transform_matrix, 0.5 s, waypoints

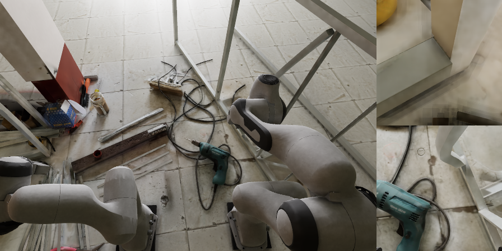R 323 -253 313, -3 2 -100, 0 -100 -2, 78. L 300 824 17, 44 -14 -89, -30 -95 0, 11. Camera -186 38 1127, 54 -3 -84, -4 -100 1
right matrix: 0.999 -0.001 -0.032 0.323 -0.001 -1.000 0.018 -0.253 -0.032 -0.018 -0.999 0.313; gripper: 0.078
left matrix: 0.846 -0.304 0.437 0.300 -0.271 -0.953 -0.138 0.824 0.459 -0.002 -0.889 0.017; gripper: 0.011

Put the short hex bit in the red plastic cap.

left matrix: 0.896 -0.214 0.389 0.286 -0.187 -0.977 -0.106 0.777 0.402 0.022 -0.915 0.094; gripper: 0.000
